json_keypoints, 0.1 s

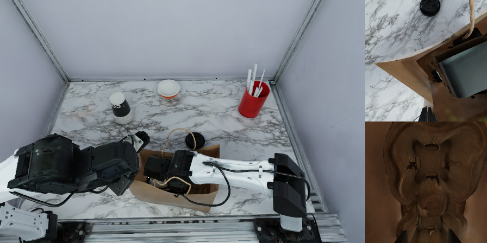R 124 -27 91, 7 4 -100, 98 -17 7, 40. L 122 98 299, 40 -27 -87, -65 -76 -6, 2. Camera -85 -34 827, 56 -2 -83, -2 -100 1
{"right": {"points": [115.2, -31.9, 210.8, 94.3, -22.4, 89.2, 153.8, -32.4, 93.2]}, "left": {"points": [74.0, 130.3, 404.0, 115.2, 89.2, 298.5, 129.4, 105.9, 299.8]}}

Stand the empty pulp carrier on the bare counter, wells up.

{"right": {"points": [117.3, -30.8, 208.5, 95.3, -19.8, 87.3, 154.6, -29.2, 90.5]}, "left": {"points": [73.9, 130.2, 404.0, 115.8, 89.9, 298.5, 128.7, 105.1, 299.7]}}
